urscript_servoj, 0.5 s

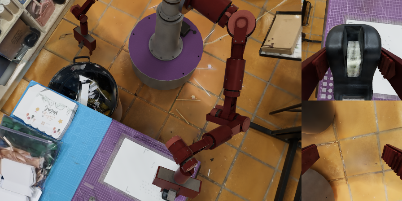R joints 116 -76 -88 -77 17 51 -8, 423 -399 -443, 31 0 -95, 3 -100 1, 92. L joints -2 57 -61 -85 -35 105 -39, 725 578 91, 40 16 -91, 37 -93 0, 56. Base. Camera 653 416 1062, -16 -14 -98, -65 76 0
servoj([2.0241, -1.3340, -1.5336, -1.3460, 0.2894, 0.8987, -0.1375]) # right
rq_move(0) # right
servoj([-0.0432, 0.9904, -1.0658, -1.4790, -0.6036, 1.8397, -0.6824]) # left
rq_move(99) # left
set_base([0.000, 0.000, 0.0000])

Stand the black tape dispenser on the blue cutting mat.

servoj([-0.1610, 1.2986, -0.9163, -1.2250, -0.5668, 1.7362, -0.7051]) # left
rq_move(213) # left
set_base([0.000, 0.000, 0.0031])
